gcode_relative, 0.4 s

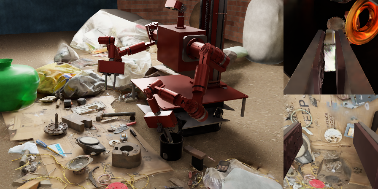R 418 -110 274, 17 31 -94, -98 1 -17, 45. L 215 345 105, -39 7 -92, 55 -78 -30, 7. Camera 866 1674 898, -33 -88 -34, -94 35 0

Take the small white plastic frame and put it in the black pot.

T2 G91 G1 X-12.6 Y-0.1 Z-19.3 A1.7 B-0.9 C0.5 S0.0
